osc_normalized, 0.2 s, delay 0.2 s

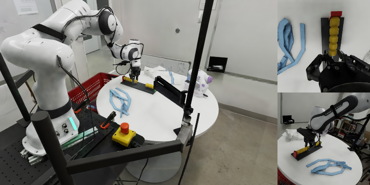R 723 92 48, 3 1 -100, 100 -4 3, 45. Camera -259 -560 687, 71 45 -54, 53 -85 0

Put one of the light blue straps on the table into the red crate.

[-0.290, -0.086, 0.118, 0.003, 0.018, -0.166, -0.01]
